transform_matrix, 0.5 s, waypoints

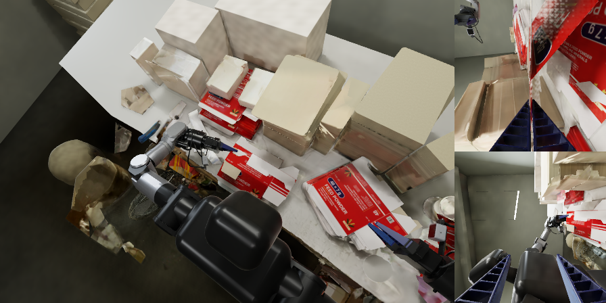R 270 -306 372, 22 97 0, 0 0 -100, 69. L 305 258 105, 20 -96 -19, 0 20 -98, 5. Camera 117 -117 1176, 14 35 -92, 54 -81 -23
right matrix: 0.975 0.001 0.223 0.270 -0.223 -0.004 0.975 -0.306 0.002 -1.000 -0.004 0.372; gripper: 0.069
left matrix: -0.979 -0.003 0.204 0.305 -0.200 0.197 -0.960 0.258 -0.038 -0.980 -0.194 0.105; gripper: 0.005

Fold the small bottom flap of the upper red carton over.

right matrix: 0.975 0.002 0.224 0.270 -0.224 -0.003 0.975 -0.306 0.003 -1.000 -0.002 0.372
left matrix: -0.980 -0.048 0.192 0.311 -0.196 0.360 -0.912 0.260 -0.026 -0.932 -0.363 0.058; gripper: 0.020
